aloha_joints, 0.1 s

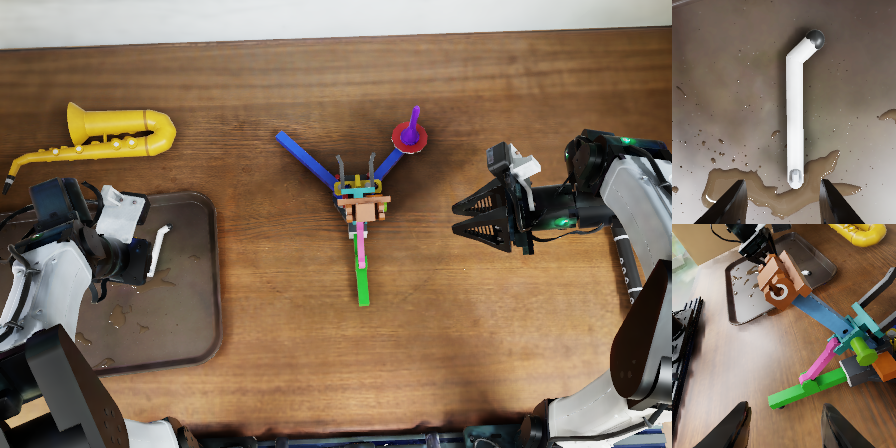R joints -11 101 70 -77 -69 -84, 295 -145 197, 6 94 -34, 91 -20 -37, 34. L joints 21 91 51 -35 10 31, 301 337 60, 29 -7 -96, -17 -98 2, 34. Camera 27 35 890, 36 -1 -93, -4 -100 0
[0.372, 1.594, 0.895, -0.613, 0.167, 0.539, 0.37, -0.185, 1.757, 1.215, -1.341, -1.199, -1.465, 0.37]

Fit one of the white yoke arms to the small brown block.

[0.357, 1.641, 0.851, -0.564, 0.151, 0.518, 0.37, -0.185, 1.757, 1.215, -1.341, -1.199, -1.465, 0.37]
